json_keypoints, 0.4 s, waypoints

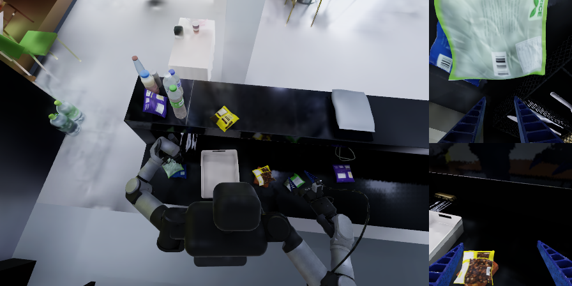R 237 -424 302, 90 35 -28, 35 -94 -3, 103. L 407 276 82, 2 -4 -100, 85 53 -1, 43. Camera 54 54 1281, 36 -2 -93, -1 -100 1
{"right": {"points": [129.9, -465.9, 335.4, 215.5, -366.6, 303.5, 259.1, -482.0, 300.0]}, "left": {"points": [404.4, 281.2, 202.2, 433.8, 292.8, 82.2, 380.1, 259.1, 82.5]}}

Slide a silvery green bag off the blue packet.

{"left": {"points": [403.3, 280.0, 180.6, 444.3, 298.9, 60.6, 367.8, 250.8, 60.9]}}
